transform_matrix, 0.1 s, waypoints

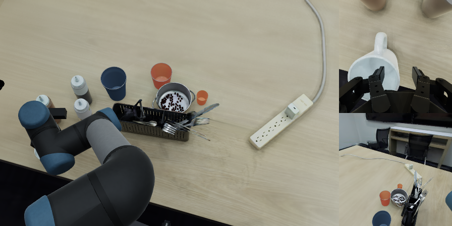R 221 548 71, 0 -1 -100, 42 -91 0, 50. Camera -26 52 1360, 36 17 -92, 42 -91 0
matrix: 0.906 0.424 -0.005 0.221 0.424 -0.906 -0.005 0.548 -0.007 0.003 -1.000 0.071; gripper: 0.050

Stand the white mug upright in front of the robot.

matrix: 0.905 0.424 0.009 0.221 0.424 -0.906 0.001 0.549 0.008 0.003 -1.000 0.074; gripper: 0.000
